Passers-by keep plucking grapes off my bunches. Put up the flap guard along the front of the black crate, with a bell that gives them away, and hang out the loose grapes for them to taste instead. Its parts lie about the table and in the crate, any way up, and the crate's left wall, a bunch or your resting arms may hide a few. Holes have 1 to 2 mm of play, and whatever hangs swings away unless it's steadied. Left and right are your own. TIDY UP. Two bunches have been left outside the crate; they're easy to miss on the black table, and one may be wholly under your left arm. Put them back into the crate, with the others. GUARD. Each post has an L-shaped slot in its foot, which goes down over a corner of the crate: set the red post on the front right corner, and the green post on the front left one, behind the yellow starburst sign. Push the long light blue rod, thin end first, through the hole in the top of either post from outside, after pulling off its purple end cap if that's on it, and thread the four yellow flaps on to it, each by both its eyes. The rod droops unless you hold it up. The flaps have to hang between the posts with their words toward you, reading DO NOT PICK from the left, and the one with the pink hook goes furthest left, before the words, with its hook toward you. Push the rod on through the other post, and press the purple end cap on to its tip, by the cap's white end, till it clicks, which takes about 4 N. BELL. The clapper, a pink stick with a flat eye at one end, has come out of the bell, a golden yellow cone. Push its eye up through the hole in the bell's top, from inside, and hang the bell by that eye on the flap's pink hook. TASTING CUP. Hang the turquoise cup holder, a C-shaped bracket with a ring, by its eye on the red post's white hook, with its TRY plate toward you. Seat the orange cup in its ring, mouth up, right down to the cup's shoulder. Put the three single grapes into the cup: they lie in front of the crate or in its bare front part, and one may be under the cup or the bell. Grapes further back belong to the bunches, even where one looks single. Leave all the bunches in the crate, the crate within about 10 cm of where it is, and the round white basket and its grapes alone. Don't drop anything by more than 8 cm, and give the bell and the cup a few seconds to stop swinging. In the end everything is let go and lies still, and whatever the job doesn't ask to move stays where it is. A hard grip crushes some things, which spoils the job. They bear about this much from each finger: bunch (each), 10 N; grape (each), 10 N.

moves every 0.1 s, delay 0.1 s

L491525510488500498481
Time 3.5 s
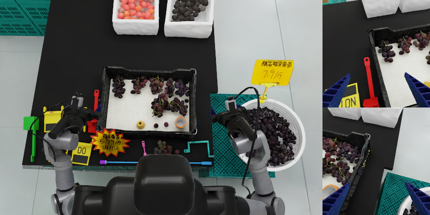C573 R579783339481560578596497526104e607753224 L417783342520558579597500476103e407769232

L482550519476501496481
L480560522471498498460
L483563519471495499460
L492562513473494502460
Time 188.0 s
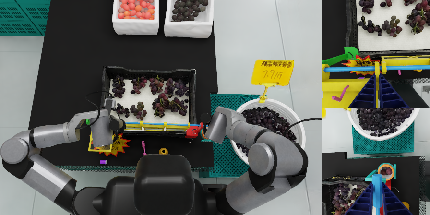C573 R573772309531593519496522402017e576652261 L452770311500595531600502496008e391698273

R499499501
hold
hold
R501498501
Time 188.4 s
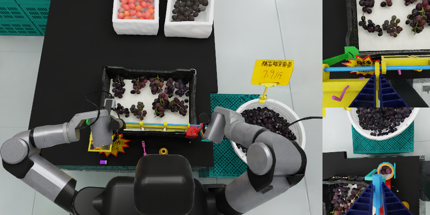C573 R572772309531593519496521402017e575652261 L451770311500595530600502496008e391698273

R501498501
hold
hold
hold
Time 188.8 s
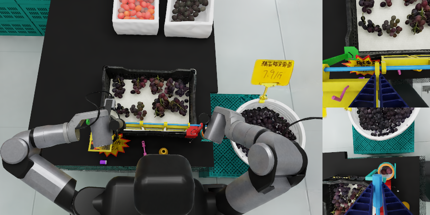C573 R572772310531593520496522402017e576652261 L452770311500595530600501496008e390698273

hold
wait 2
R499500500 L500501500500501499493
R498500500
R498500500
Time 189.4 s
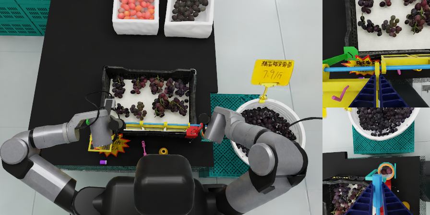C573 R572772310531593520496522403017e576653261 L452771311501595530600501495008e390698272

R495500500e504503503
R492500500e503504504
R488500501
R489500501
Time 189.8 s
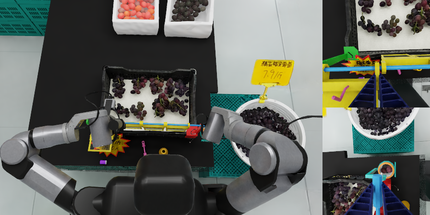C573 R570772309531593520496522402017e577653262 L452771311501595530600501495008e390698272

R489500501
R489500501
R490500502e502504505
R494500501e507506504
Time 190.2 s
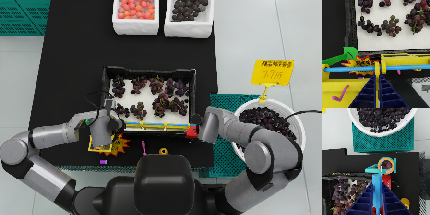C573 R566772310532593519496522402017e574653263 L452771311501595530600500495008e390698272

R493500501
R491500502
R490500502
R492500501
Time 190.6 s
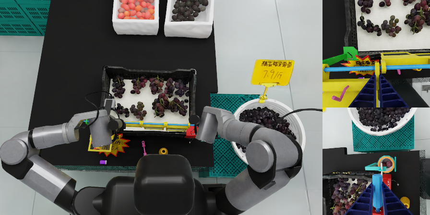C573 R564772310532593519496522402017e575654265 L452771311501595530600500495008e390698272

R493500501e503504504
R496500501e505504503
R498500500
hold
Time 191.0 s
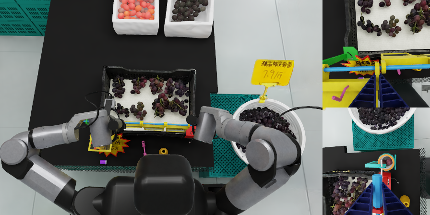C573 R562772310532593519496522402017e575655266 L452771311501595530600500495008e390698272

hold
hold
L500500500500500500514
L500500500500500500514
L500500500500500500511
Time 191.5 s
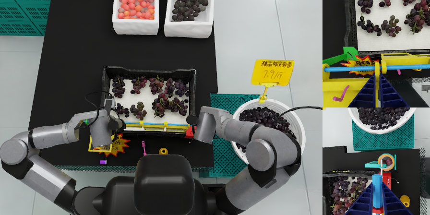C573 R562772310532593519496522402017e575655266 L452771311501595530600500495014e390698272

hold
hold
hold
hold
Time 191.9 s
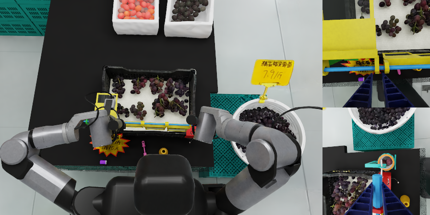C573 R562772310531593520496522402017e575655265 L452771311501595530600500495019e390698272

L499483494
L499466489499499500500
L486476496493491497500
L474496502485482494500
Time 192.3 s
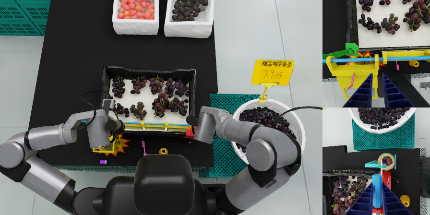C573 R562772310531593520496522403017e575655265 L451764308501596527600499497020e389695270

L464511495482476494500
L461516484483475495500
L461524472485473495505
L461530465487472495505
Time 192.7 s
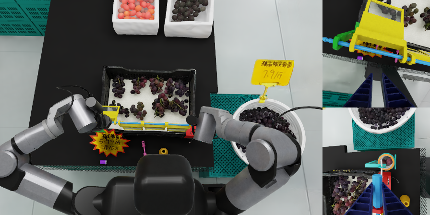C573 R562772310531593520496522403017e575655265 L437768303505600505595494530021e384694261

L467540461488472496507
L473547463490471497505
L484556470492471498506
L492561476493471499500
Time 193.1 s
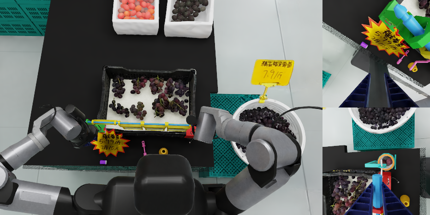C573 R562772310531593520496522402017e575655265 L425784291512599494574495567028e379693249

L499564476493471499507
L501564476494471499505
L496562472496471499500
L489560468497470499500
